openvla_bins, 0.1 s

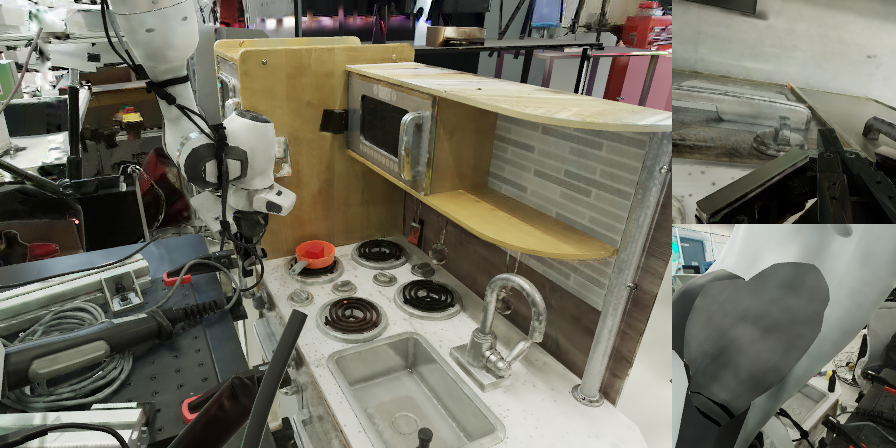R -191 102 1006, -13 86 49, -54 -47 69, 0. Camera 534, 0 -91 -42

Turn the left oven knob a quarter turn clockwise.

128 128 128 128 128 128 0
